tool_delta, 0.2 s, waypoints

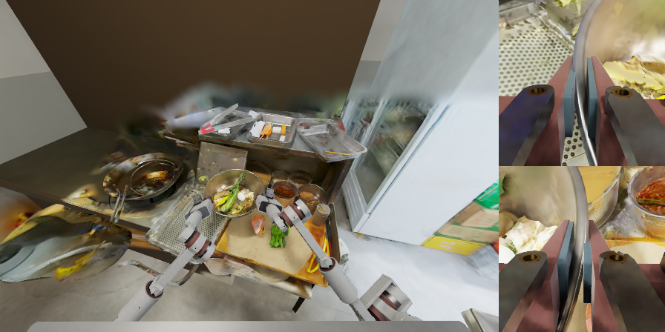R 57 588 526, -9 56 83, 95 30 -10, 6. L -192 585 500, -9 54 84, 91 -31 29, 6. Base. Head 0 38. Camera 787, 0 62 78, 100 0 0

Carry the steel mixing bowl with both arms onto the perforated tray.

R496490506503499498494 L499489500503501498494 B500500500 E500499
